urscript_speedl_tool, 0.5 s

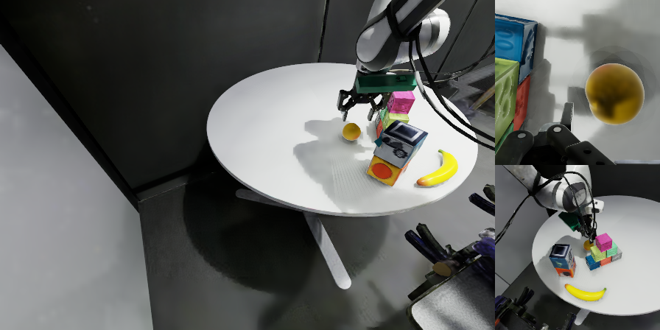R 325 442 617, 0 100 0, -99 0 11, 76. Camera 524, -6 71 70, 100 8 0

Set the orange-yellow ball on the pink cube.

speedl(in_tool([0.000, 0.000, 0.024, 0.00, 0.00, 0.00]), a=5)
rq_move(36)
